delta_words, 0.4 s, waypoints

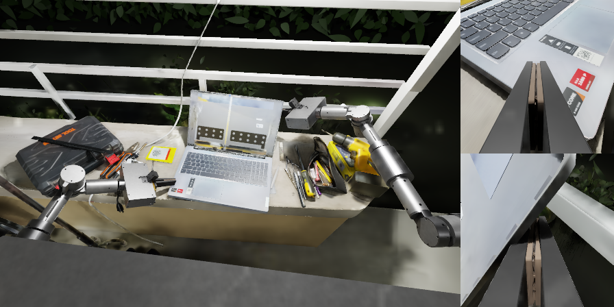R 195 584 679, -69 47 55, 63 0 78, 0. L -212 689 418, 79 49 37, 42 0 -91, 0. Base. Head 7 51. Camera 722, 0 78 62, 100 0 0

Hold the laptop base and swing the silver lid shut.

R left 1 up 19 near 26 tipaway 0 L left 1 down 3 near 3 tipaway 0 B500500500 E500500
